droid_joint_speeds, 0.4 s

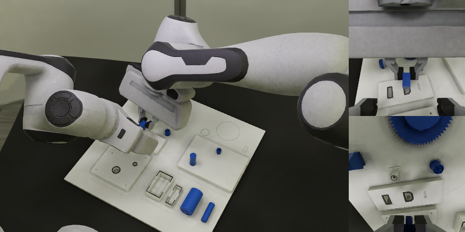R joints 2 64 44 -79 -13 119 118, 532 194 69, -41 28 -87, -56 -83 0, 11. L joints 69 43 -52 -134 122 178 -12, 486 224 101, 47 -32 -82, -56 -83 0, 66. Camera -125 64 955, 61 5 -79, 9 -100 0

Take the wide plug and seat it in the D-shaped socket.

[0.00, 0.00, 0.00, 0.00, 0.00, 0.00, 0.00, 1.00, -0.10, 0.13, 0.04, 0.09, -0.01, -0.07, 0.03, 0.61]
